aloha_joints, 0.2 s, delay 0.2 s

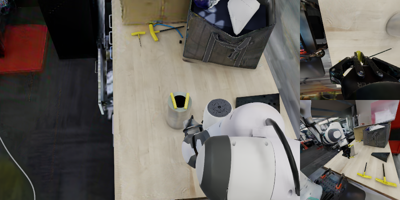R joints 26 0 -39 -160 -18 164 94, 387 -90 126, 5 -10 -99, 100 -3 6, 16. Camera -76 181 1197, 56 -4 -83, -9 -100 -1
[0.449, 0.003, -0.685, -2.792, -0.314, 2.857, 1.636, 0.19]

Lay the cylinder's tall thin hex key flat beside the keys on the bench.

[-0.189, 0.237, 0.034, -2.908, 0.197, 3.326, 1.296, 0.00]
